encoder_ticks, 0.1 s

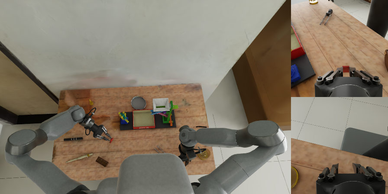R joints 54 36 -128 125 -26 40 -45, 165 -257 49, -37 -4 -93, -26 96 7, 39. L joints 150 37 -78 -82 -40 -31 59, 346 198 57, -38 -62 -69, -86 52 0, 17. Camera 48 -18 1272, 44 -2 -90, -4 -100 0
2667,2454,592,3471,1757,2499,1533,39,3757,2473,1157,1117,1592,1694,2724,17

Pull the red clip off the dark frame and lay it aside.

2656,2549,604,3460,1748,2500,1554,40,3760,2454,1155,1121,1598,1685,2729,0
